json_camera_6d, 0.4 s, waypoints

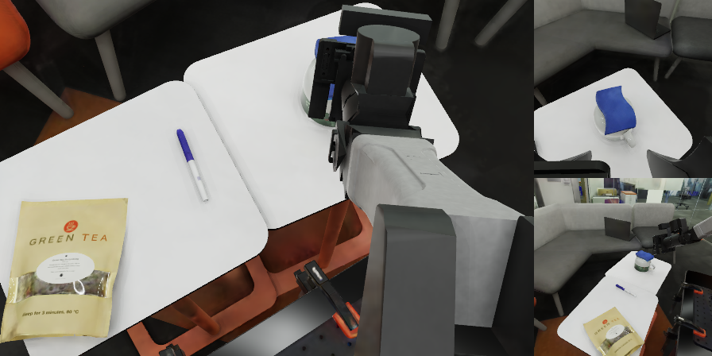R 122 -109 656, 11 -53 84, 99 13 -4, 74. Camera 750, 1 -37 -93
{"arm": {"position": [0.122, -0.109, 0.656], "rotation": [0.091, -0.838, -0.538, 0.990, 0.135, -0.043], "gripper": 0.074}}

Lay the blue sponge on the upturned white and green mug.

{"done": true}
